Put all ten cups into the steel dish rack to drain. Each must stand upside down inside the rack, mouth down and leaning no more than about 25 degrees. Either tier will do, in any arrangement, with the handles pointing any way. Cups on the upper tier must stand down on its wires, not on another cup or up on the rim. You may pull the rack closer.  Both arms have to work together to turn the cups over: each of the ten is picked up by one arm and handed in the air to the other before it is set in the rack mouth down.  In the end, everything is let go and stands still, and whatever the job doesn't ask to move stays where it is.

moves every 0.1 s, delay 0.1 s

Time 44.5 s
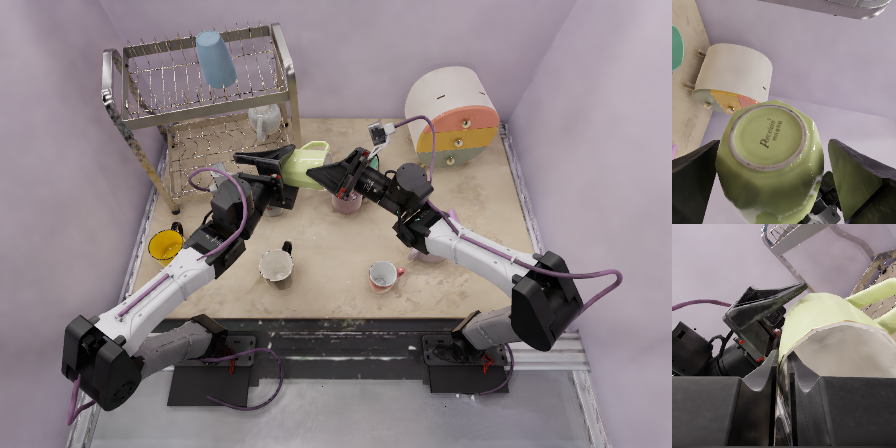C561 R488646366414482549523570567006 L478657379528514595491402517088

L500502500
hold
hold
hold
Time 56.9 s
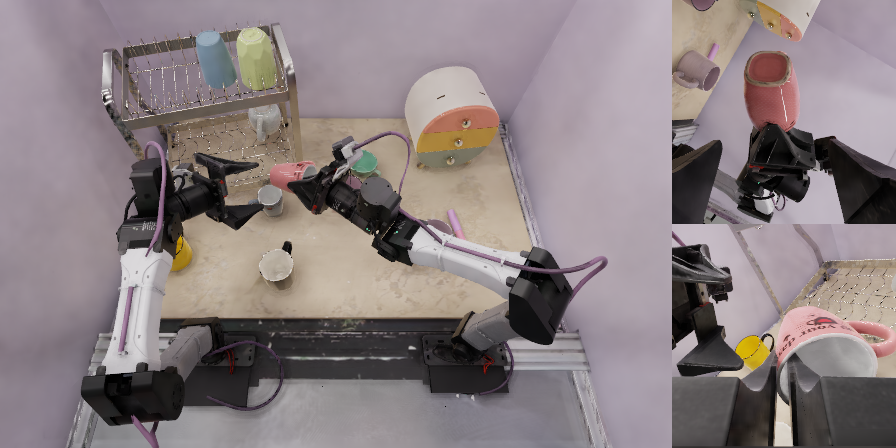C561 R478653364420493560552541575007 L461655362566536566498413550088

hold
hold
R500502500
R500503500
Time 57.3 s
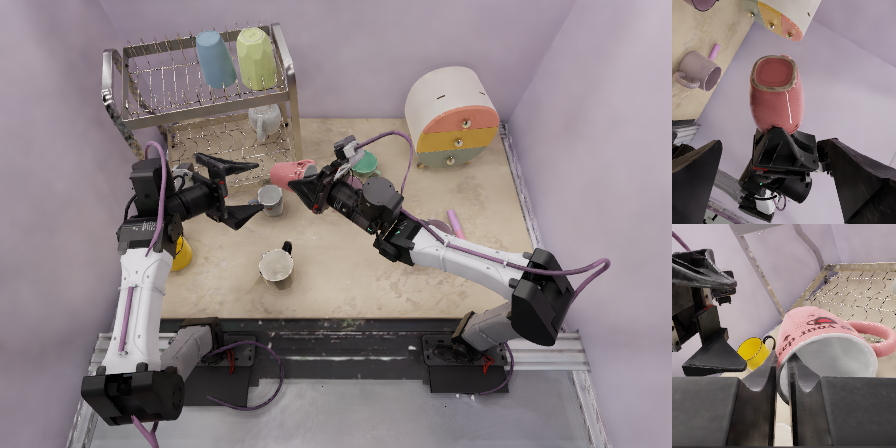C561 R478652364420492560552541575007 L461655362566536566498413550088

R500502500
R500503500
R500503500
R500503500
R499502500
R499502500
R499502500
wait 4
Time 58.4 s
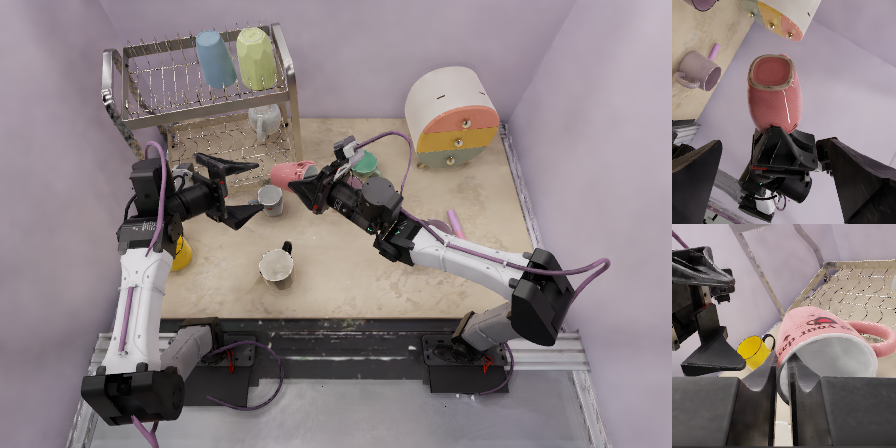C561 R478653363420493560552542575007 L461655362566536566498413550088

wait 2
L503498509502496499500
L506495517505492499500
L516499527505490498500
L525501533505490496500
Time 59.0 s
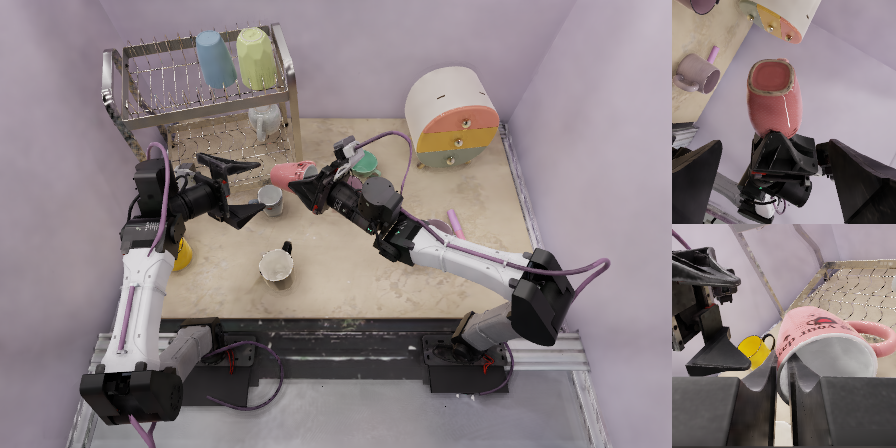C561 R478653363420493560552542575007 L463656364565536568497413549088

L529505536504491496500
L528510539502492497500
L520510533500493498500
L515508525499495499500
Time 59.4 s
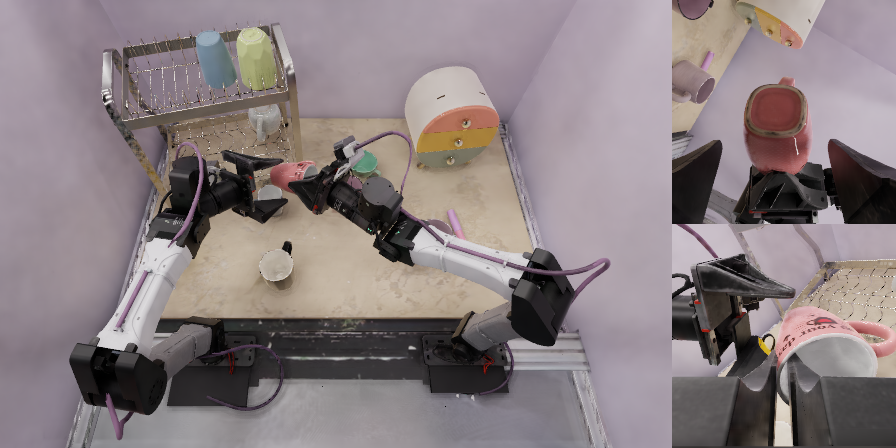C561 R478653363420493560552542575007 L474662372564536567496414550088

L506502516500495499500
L503498510502496499500
L500494507503496499500
L500494505503497499500
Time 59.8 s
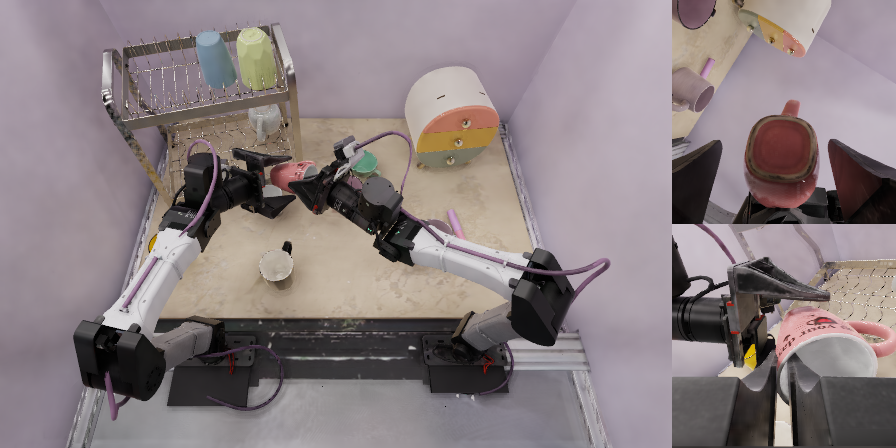C561 R478653363420493560552542575007 L476664374563537568495414551088

L500495504502497499500
L500496504
L500496503
L500497502
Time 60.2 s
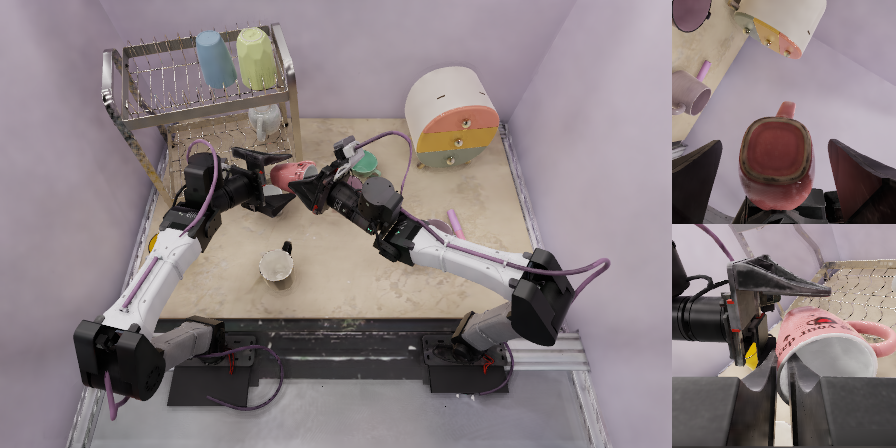C561 R478653363420493560552542575007 L476663375562536570494414550088

L500498501
hold
hold
hold
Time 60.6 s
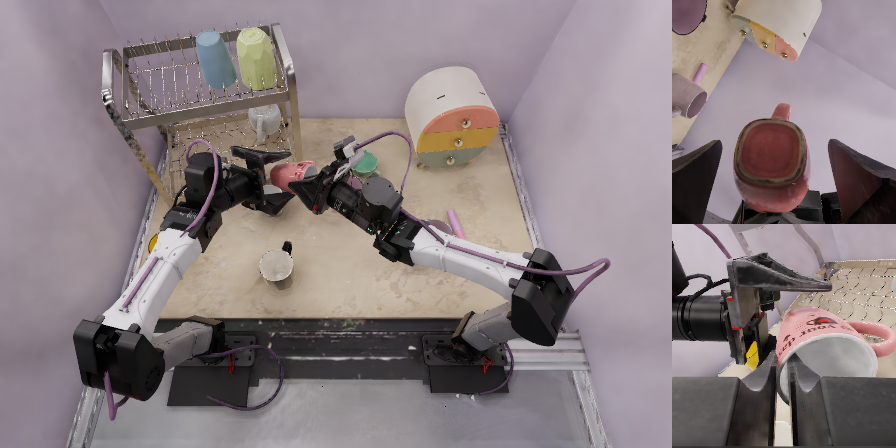C561 R478653363420493560552542575007 L476663376561535571493413549088

hold
L500500499500501500460
L500500499500501500460
L500500499500501500460
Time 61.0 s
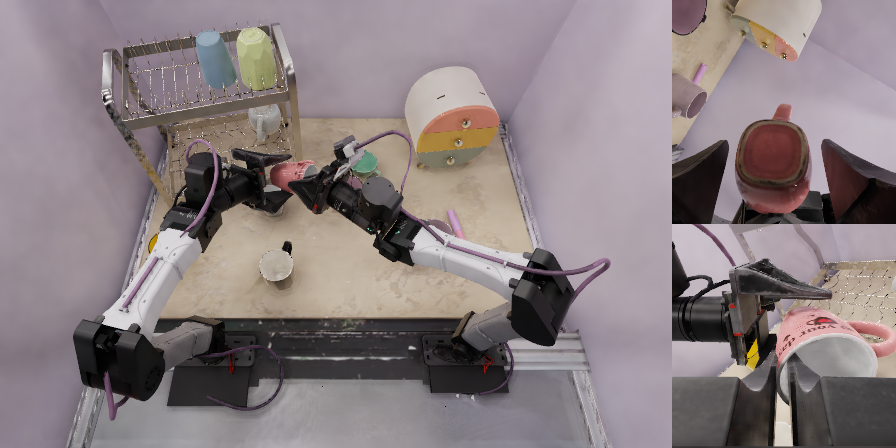C561 R478652364420492560552542575007 L476663376561535571493413549066

L500500500500501500460
L500499499500501500460
L500500499500501500460
R500502500500500499530
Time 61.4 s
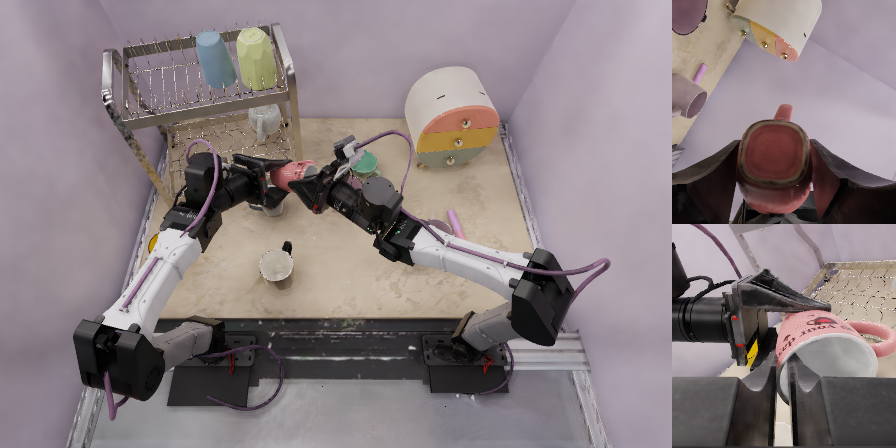C561 R478652364420492560552542575007 L476663376561535571493413549055

R500502500500500499530
R507504496499500498526 L501499499
R514512491497500496500 L501496499
R530512482497499495500 L493498500501501504490
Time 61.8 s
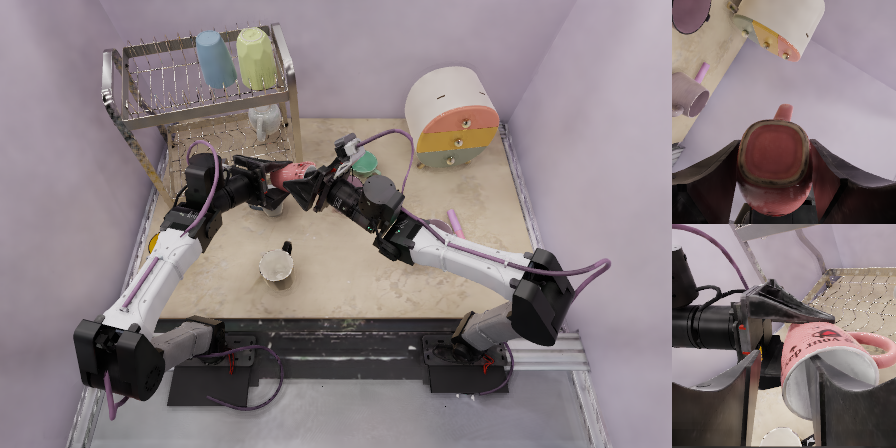C561 R478650363420490559551542575036 L476664375562536570493414551055

R545511474496499495500 L485500501500500507490
R547512474497498493500 L466494503501496517490
R541514479497497491500 L451484506502492524490
R531534496496493481500 L438465508507488533490
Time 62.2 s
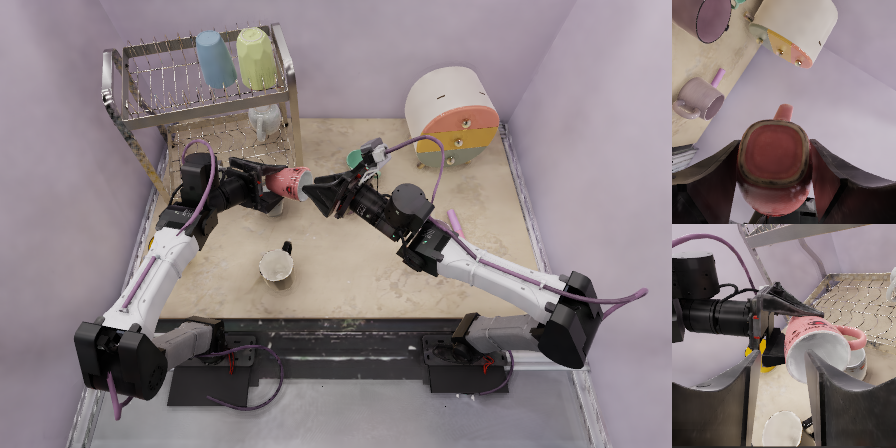C561 R492642356421484559549541577036 L469665375556544570502415553055

R525555511495491470500 L430457507509485540490
R525577534495489458500 L426455506509482544490
R525582545495487452500 L425456505508480545490
R525586555495485449500 L425456504507479546490
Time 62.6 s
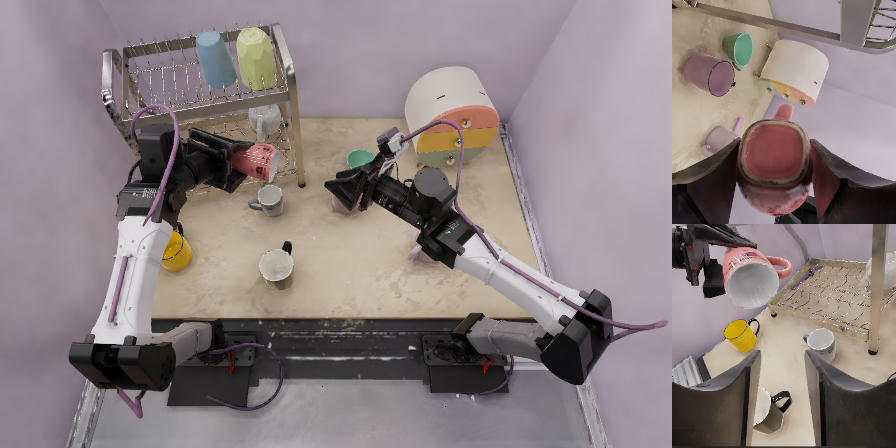C561 R500648364418500557554530579036 L452649378533548581523413543055

R526592556494484447500 L424454504507478546490
R527591554493483448500 L424449506509478546490
R529588551493483448500 L424445507510477546490
R529582549493484451500 L425439510513477546490
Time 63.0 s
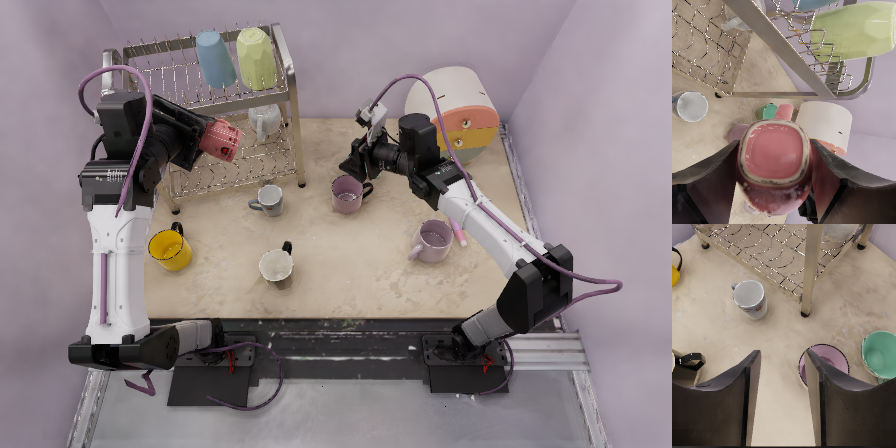C561 R507668393423540550555501583036 L432631381495544589553425540055

R530579546493485453500 L426433514515476546490
R529574539493488458500 L428431519516477546490
R529569534493490462500 L430425525518478546490
R528561524493492468500 L438427535518481544490
